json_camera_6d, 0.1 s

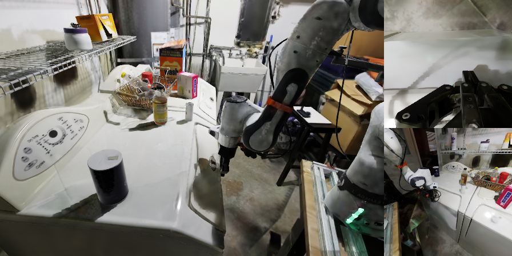R 129 195 796, -6 85 52, -11 51 -85, 0. Camera 468, 5 -85 -52
{"arm": {"position": [0.129, 0.195, 0.796], "rotation": [0.992, 0.109, -0.064, -0.111, 0.510, -0.853], "gripper": 0.000}}

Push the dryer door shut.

{"arm": {"position": [0.114, 0.199, 0.806], "rotation": [0.995, 0.092, -0.048, -0.089, 0.517, -0.852], "gripper": 0.000}}
